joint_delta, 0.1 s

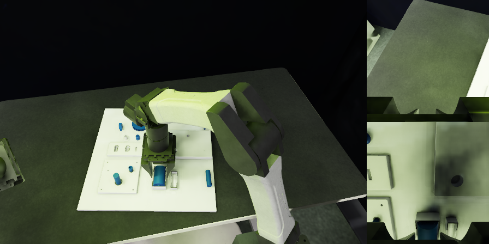R joints 38 117 87 -59 0 49, 262 -5 36, 1 1 -100, -19 -98 -1, 42. L joints 19 57 51 -44 0 1, 236 331 157, 62 20 -76, 31 -95 0, 29. Camera -115 1 703, 64 -13 -76, -19 -98 0

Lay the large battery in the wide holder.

R505479549438516500503 L500500500500500500501
